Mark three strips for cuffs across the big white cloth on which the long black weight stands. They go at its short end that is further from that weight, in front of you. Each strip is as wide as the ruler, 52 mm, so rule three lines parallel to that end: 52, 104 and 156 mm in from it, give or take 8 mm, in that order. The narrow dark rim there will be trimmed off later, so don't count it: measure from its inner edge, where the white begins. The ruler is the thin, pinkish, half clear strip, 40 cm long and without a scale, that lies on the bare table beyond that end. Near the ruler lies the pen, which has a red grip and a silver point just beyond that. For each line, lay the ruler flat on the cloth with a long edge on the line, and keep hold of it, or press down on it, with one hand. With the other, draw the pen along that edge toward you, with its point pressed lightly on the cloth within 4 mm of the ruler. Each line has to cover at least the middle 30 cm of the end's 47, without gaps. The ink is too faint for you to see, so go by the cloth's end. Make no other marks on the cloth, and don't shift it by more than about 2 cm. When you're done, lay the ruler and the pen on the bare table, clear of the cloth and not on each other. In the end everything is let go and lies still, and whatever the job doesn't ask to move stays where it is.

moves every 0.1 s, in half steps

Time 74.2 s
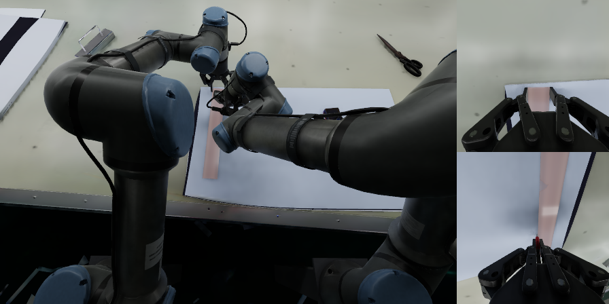C565 R499680381478593531403475505010 L491689408500600500600500495051

R498500483
R498500483
R498500483
R498500483
R498500483
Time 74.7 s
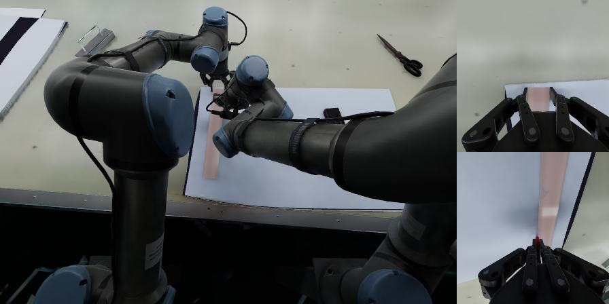C565 R499680378478593531403475505010 L491689408500600500600500495051

R499500480
R498500483
R498500483
R498500483
R499500482
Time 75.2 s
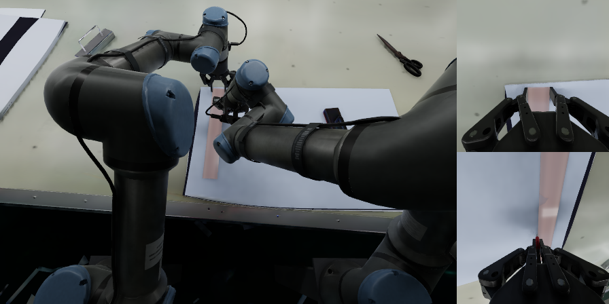C565 R499680374478593531403475505010 L491689408500600500600500495051

R498500483
R498500483
R497500481
R499500482
R498500483
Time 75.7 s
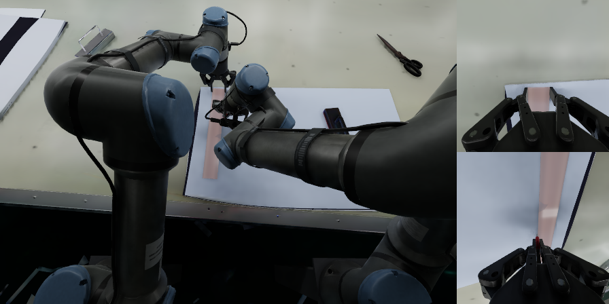C565 R499680371478593531403475505010 L491689408500600500600500495051

R498500483
R498500483
R498500483
R498500483
R498500483
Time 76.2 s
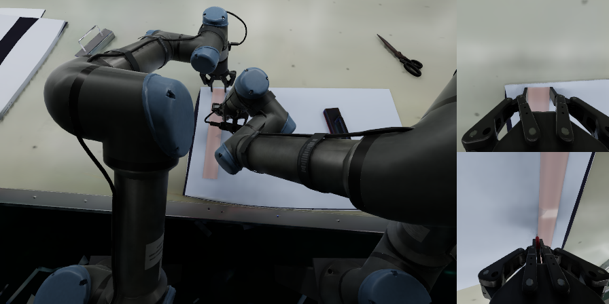C565 R498680368478593531403475505010 L491689408500600500600500495051

R499500482
R499500482
R498500483
R498500483
R498500483
